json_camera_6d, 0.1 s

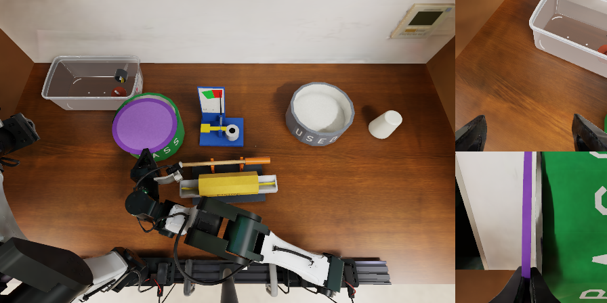R -241 5 726, -17 -91 38, -2 39 92, 5. L -514 -54 596, -34 -33 88, 89 -42 19, 62. Camera 785, 0 -39 -92
{"right": {"position": [-0.241, 0.005, 0.726], "rotation": [0.985, -0.149, 0.081, -0.017, 0.389, 0.921], "gripper": 0.005}, "left": {"position": [-0.514, -0.054, 0.596], "rotation": [-0.312, -0.842, -0.440, 0.886, -0.425, 0.185], "gripper": 0.062}}

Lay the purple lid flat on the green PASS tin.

{"right": {"position": [-0.240, 0.008, 0.734], "rotation": [0.986, -0.155, 0.069, -0.003, 0.394, 0.919], "gripper": 0.000}, "left": {"position": [-0.514, -0.054, 0.595], "rotation": [-0.311, -0.842, -0.441, 0.886, -0.425, 0.186], "gripper": 0.062}}
